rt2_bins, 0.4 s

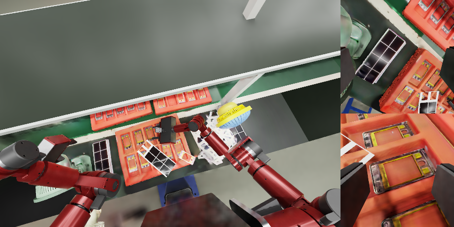R 432 45 96, 18 72 -67, 96 -28 -4, 55. L 419 430 299, 27 1 -96, 64 -75 17, 78. Camera 275 -8 904, 30 -8 -95, -25 -97 0

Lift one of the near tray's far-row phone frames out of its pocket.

0 137 152 127 113 128 143 80 128 128 128 128 128 128 1
